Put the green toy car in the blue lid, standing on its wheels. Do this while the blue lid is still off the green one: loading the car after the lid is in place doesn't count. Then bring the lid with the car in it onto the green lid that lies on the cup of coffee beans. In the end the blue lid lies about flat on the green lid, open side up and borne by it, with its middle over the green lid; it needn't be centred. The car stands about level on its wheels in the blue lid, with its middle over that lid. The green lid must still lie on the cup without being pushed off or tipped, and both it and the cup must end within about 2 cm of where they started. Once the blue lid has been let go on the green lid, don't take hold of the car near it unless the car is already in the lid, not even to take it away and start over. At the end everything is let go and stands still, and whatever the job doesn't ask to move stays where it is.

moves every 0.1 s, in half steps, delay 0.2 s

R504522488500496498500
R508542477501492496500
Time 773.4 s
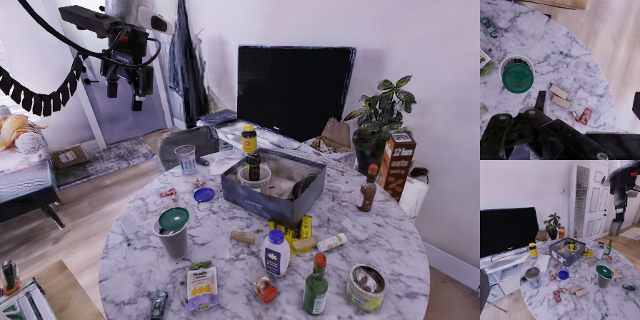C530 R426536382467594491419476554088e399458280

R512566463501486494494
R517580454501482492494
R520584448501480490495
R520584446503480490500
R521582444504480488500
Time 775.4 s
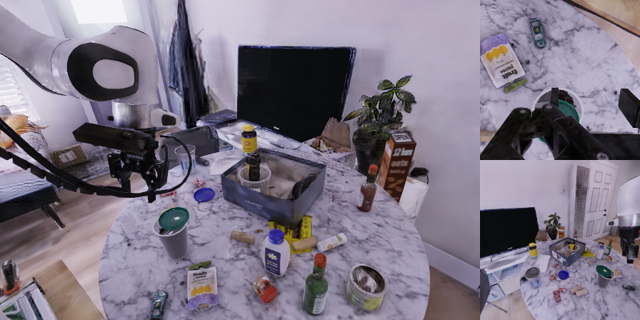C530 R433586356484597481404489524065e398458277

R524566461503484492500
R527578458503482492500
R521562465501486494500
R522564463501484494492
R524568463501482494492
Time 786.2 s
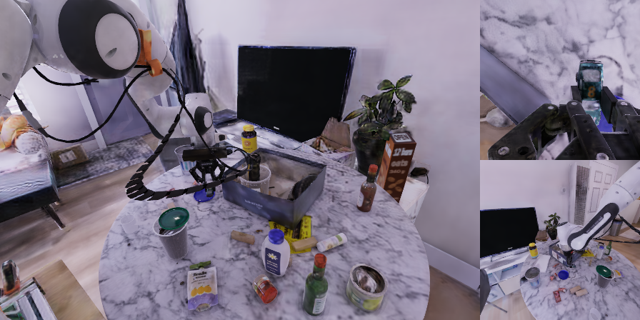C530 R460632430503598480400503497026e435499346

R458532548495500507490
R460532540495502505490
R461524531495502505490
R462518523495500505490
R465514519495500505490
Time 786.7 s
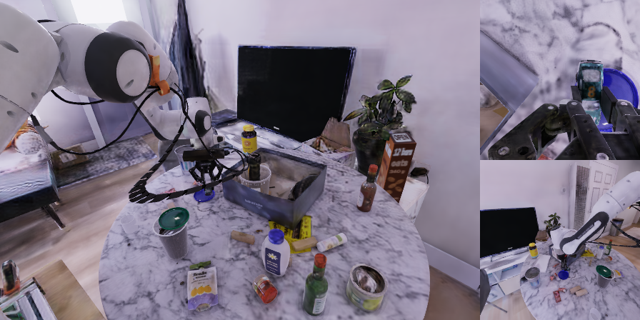C530 R457639438502598481400502497026e434509351

R465512515495500505490
R466510513495500505490
R466508511495500503490
R466508511495498503490
R466508509495498503490
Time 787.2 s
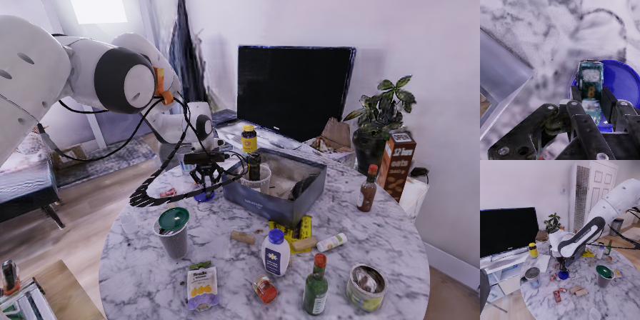C530 R457643440502598481400501498026e434513353

R466504509
R469500507
R471496506
R471492506
R471492504
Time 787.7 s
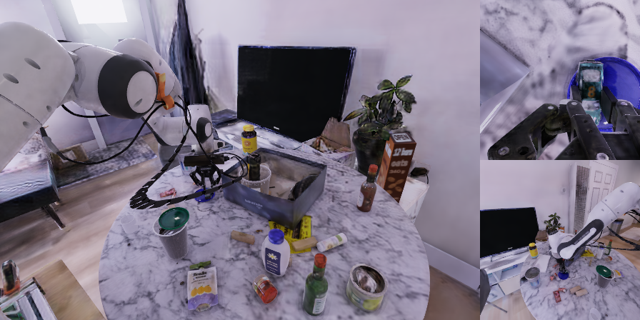C530 R456645441502598481400501497026e434515354

R473492504
R480494501
R490498499
hold
R505500497
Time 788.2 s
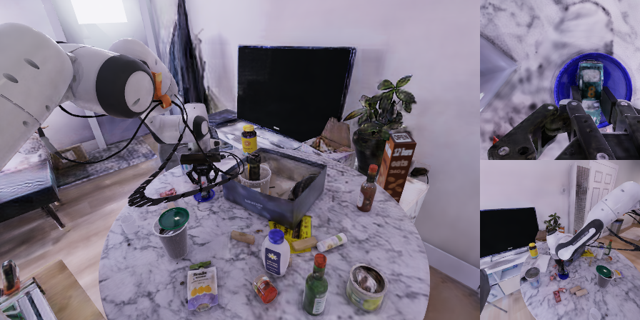C530 R452644442501598479400500497026e432515355

R505500497
hold
hold
hold
R494510501
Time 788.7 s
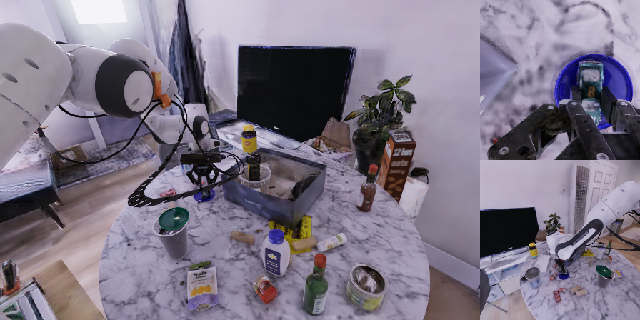C530 R452644441501598478400500497026e432516355

R491520503
R491520503
R491516505
R493510509
R494504511
R497504510502500500519
R497502506502500500519
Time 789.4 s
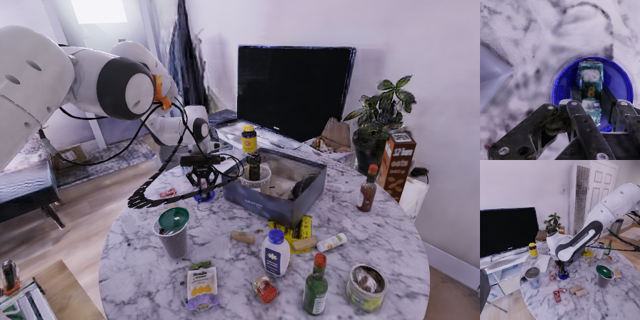C530 R452646441501598478400500497026e432517355

R500488502502500500519
R500474498502500500511
R500450498508500501500
R501428494512500500500
R490428488516500500500
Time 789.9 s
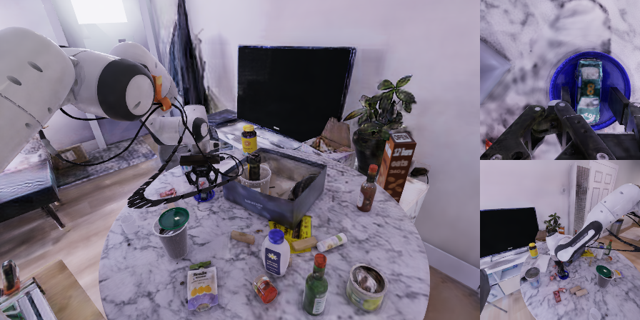C530 R451645443501598479400500497045e432515355

R477434478518500503500
R458460469518500503500
R443484465518502503500
R441506463518502503485
R445518463518504501485
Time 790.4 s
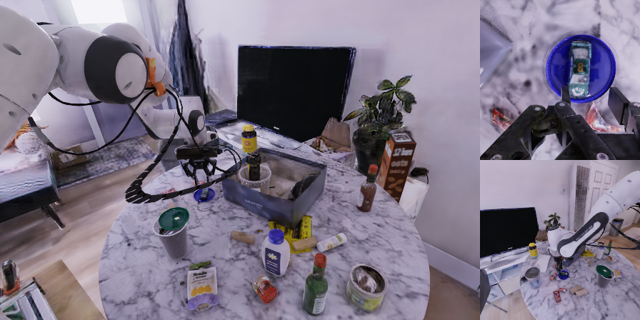C530 R447637446500600492400500495045e431508352

R465510466512504500489
R483510467506504499489
R492508472503504496490
R499500478501504496493
R503506480
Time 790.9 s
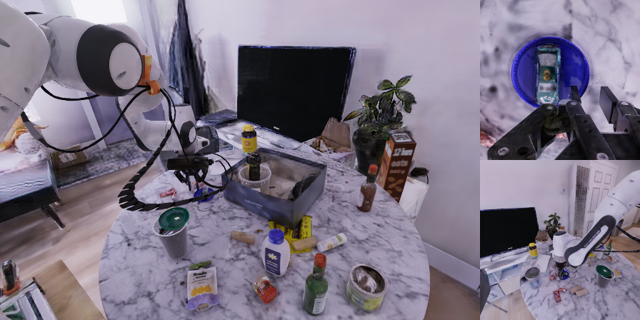C530 R440642444498600499400498495023e431505351

R505510483
R505514483
R504518484
R506516487
R506516489501504496500
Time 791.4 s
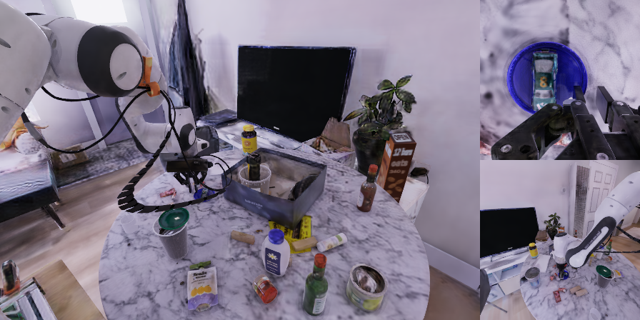C530 R440644443498600499400498495020e431506351

R506516489501504494500
R505514491501504494500
R507510493501502494500
R507506493501502494500
R507506493
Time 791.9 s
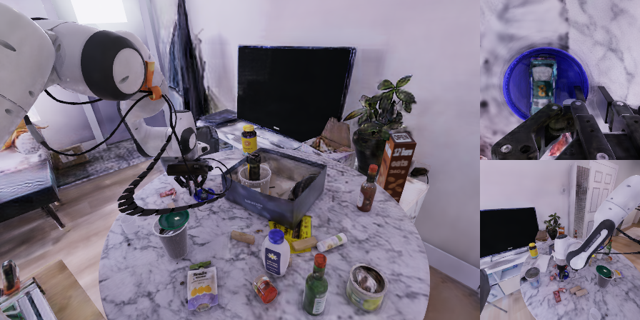C530 R440646442497600499400497496020e431507352

R507506493
R505506493
R505506493
R505506493
R503506490
R501506490
R501504490
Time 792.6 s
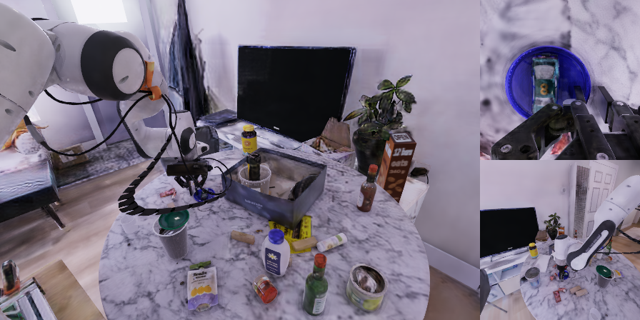C530 R440647443499600500400499496020e431507352

R501504490
R501504490
R501504490
R501504494500516500480
R500504498500534500480
R499502496500530500483
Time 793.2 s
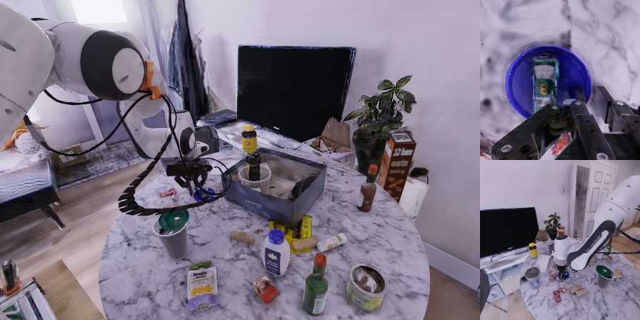C530 R440647443500600500400500498016e431507352

R493502495498518502494
R493502495497510504500
R493502495499506504500
R493476493499504504500
R491452493
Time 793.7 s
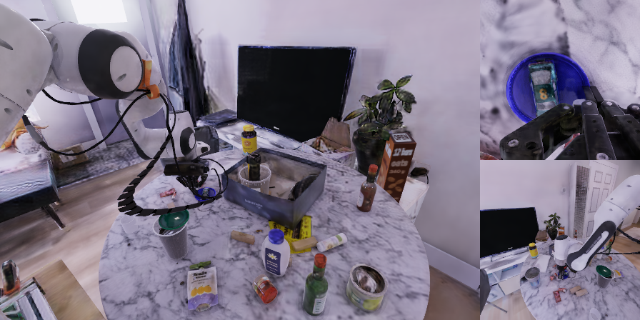C530 R441647443501600500400501510003e430506352

R491410476
R490368460
R488340435
R488368435
R486366417493498503497
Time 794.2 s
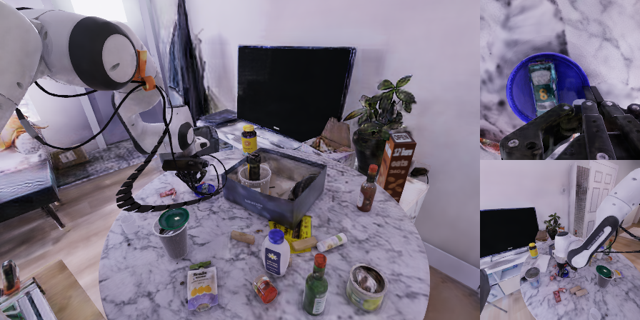C530 R441639443501600502401501512003e429501350

R485372401493498505497
R483364388495496505497
R486392407495496505497
R484398388495494503497
R481406372495494503497
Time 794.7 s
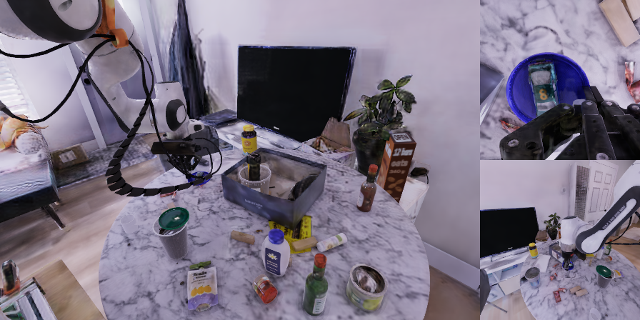C530 R440616431501600502401501514003e425482336

R480424364495494503497
R482436362498494502497
R484446368498494502497
R485460401500492500497
R486470407502492500497
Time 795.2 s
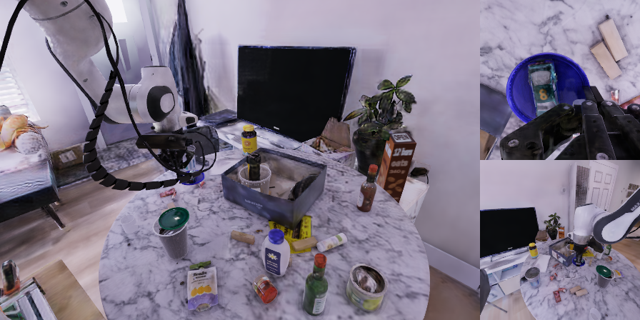C530 R439606412500600499401500514003e420470321

R486476407502492500497
R487482401502494500497
R488482393502494500497
R490480395502494500497
R491480410502494498497
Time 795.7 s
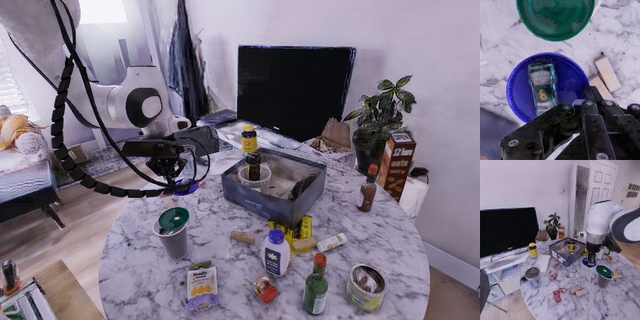C530 R437605396499600499401499514003e414463310

R494486422502494498497
R496494435502492498497
R496498445502492498497
R500498460502494498497
R503502470502494498497
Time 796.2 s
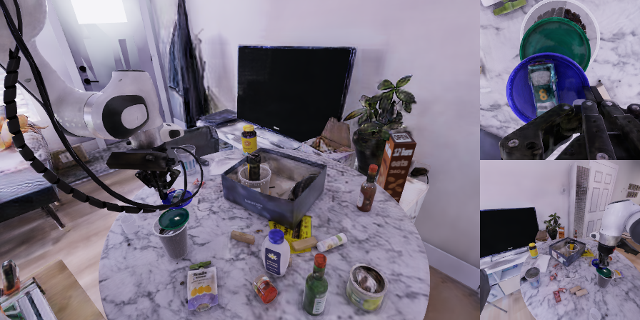C530 R435605383499600499401499514003e409460303

R503504480502494500497
R504506484502494500497
R506508487502494500497
R505508491502494500497
R505512493500494500497
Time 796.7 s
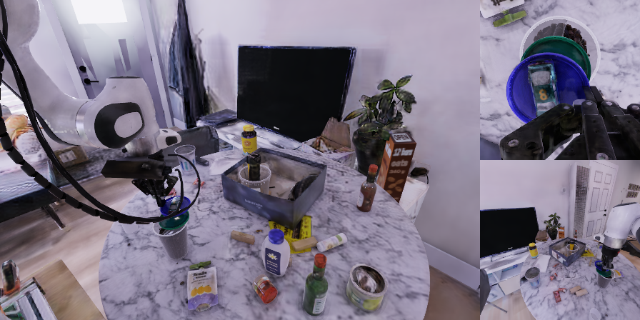C530 R434608379500600499401500514003e408460302

R505514495500494500497
R505512497500494500497
R507508497500494500497
R509502497500494500497
R508500499500492500497
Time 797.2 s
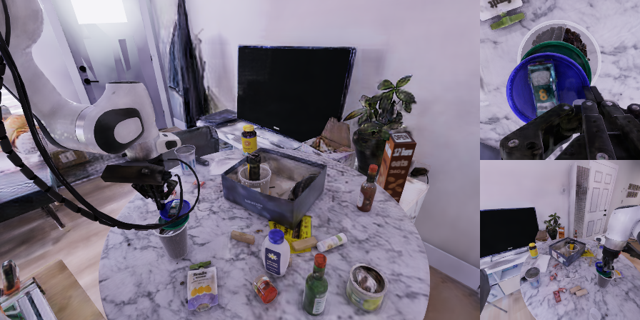C530 R434610378499600500401499514003e409460302

R508498499500492500497
R508498499500492498497
R506498499
hold
hold
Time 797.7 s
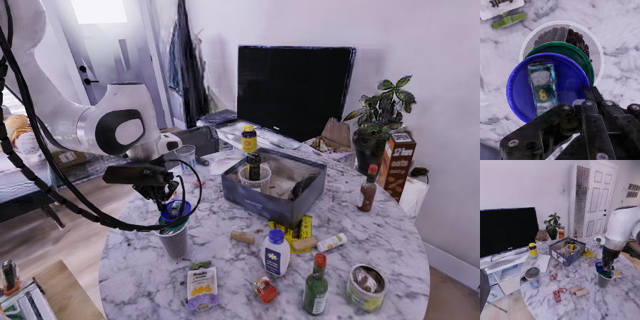C530 R435610378499600500401499513003e409460303

hold
hold
hold
hold
hold
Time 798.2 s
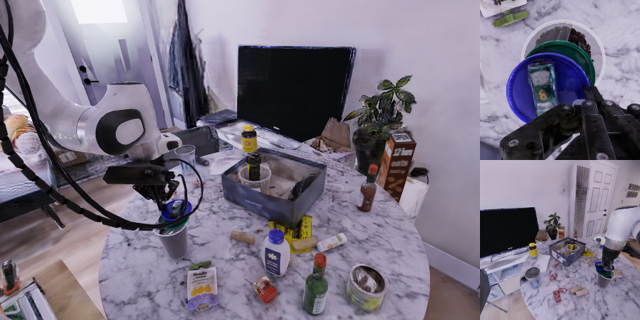C530 R435610378500600500401500511003e409461303

R495510505
R492520513
R490526513
R491530509
R493524507500506502497
R497516508500506502497
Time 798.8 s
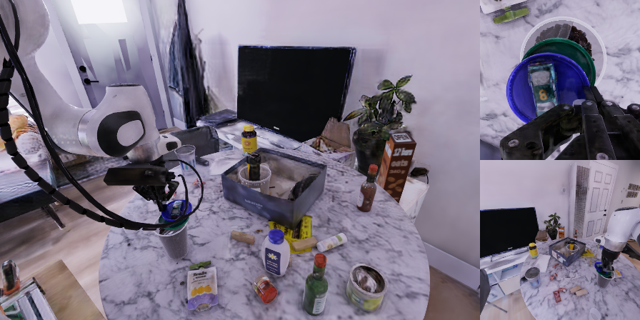C530 R434612379501600500400501509003e410461304

R499510508500506502497
R499506508
R499504508500506502516
R499502508500506502516
R499502508500504502514
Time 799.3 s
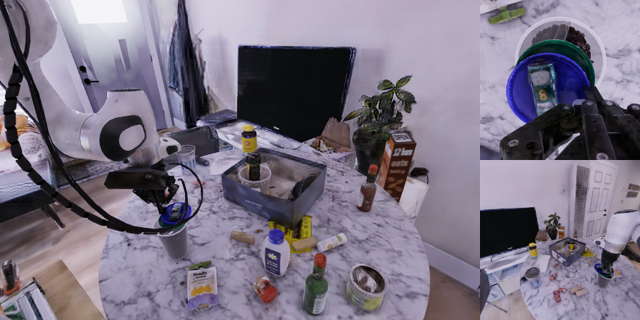C530 R434613379500600500400500509004e412462306

R499500506
R498486502
R498470500
R496438497
R495410493
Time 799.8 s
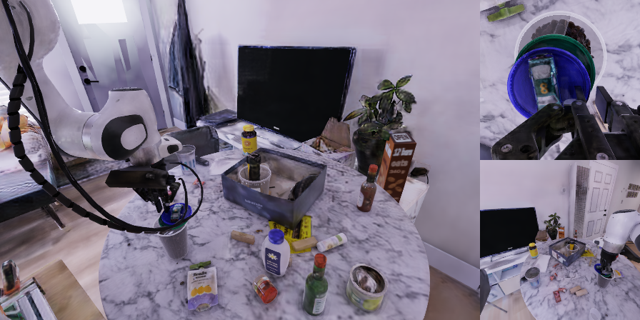C530 R434613381500600501401500511019e411461305

R493388491
R492378489
R486408486
R484440485
R482470483498494502500
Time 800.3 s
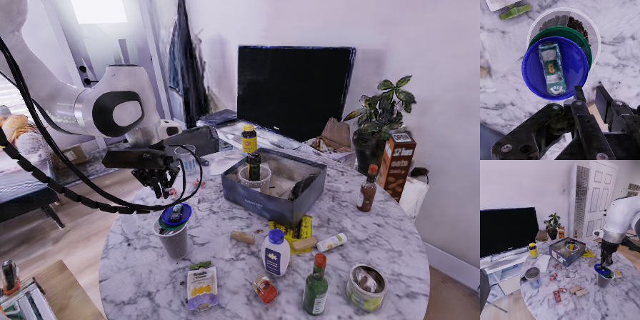C530 R436598382501600500401501513019e405459297

R484490483497496504500
R484496483497496504500
R484496483497496504500
R488494486
R491494491
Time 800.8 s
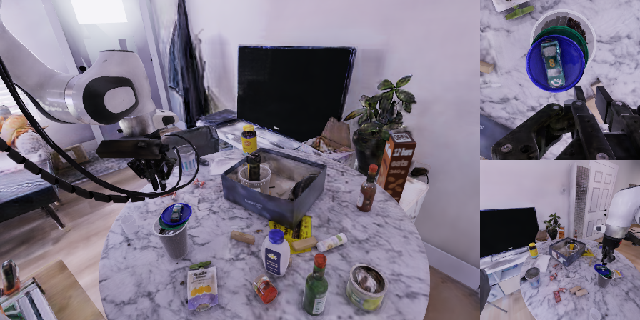C530 R435595381501600500401501513019e401458293

R497494493
R499496496
hold
hold
hold
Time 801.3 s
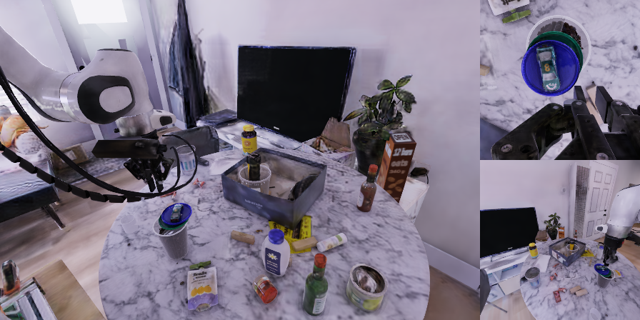C530 R434594380500600500401500511019e400458291

hold
hold
hold
hold
hold
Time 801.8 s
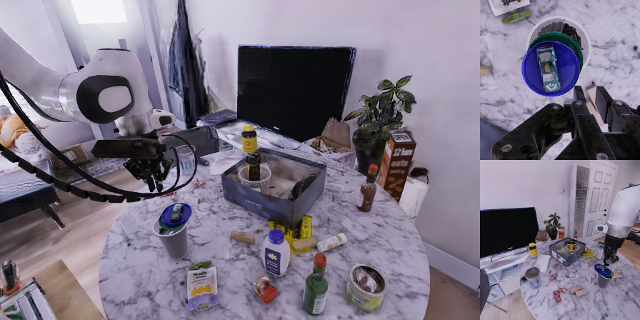C530 R434594380500600500401500511019e400458291

hold
hold
hold
hold
hold
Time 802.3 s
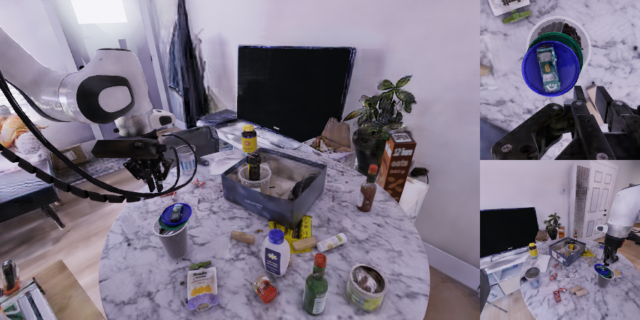C530 R434594380500600500401500511019e400458291

hold
hold
hold
hold
hold
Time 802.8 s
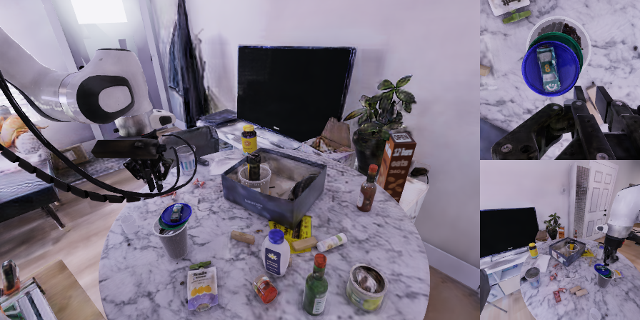C530 R434594380500600500401500511019e400458291

done
